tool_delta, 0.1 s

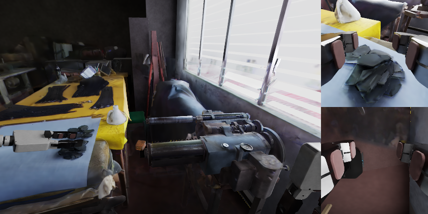R 446 522 314, 0 100 0, 100 0 -5, 101. L -499 523 773, 65 40 65, 68 7 -73, 87. Base. Head 0 23. Camera 599, 0 38 92, 100 1 0

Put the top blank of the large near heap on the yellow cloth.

R500500500 L500498497502500500505 B500500500
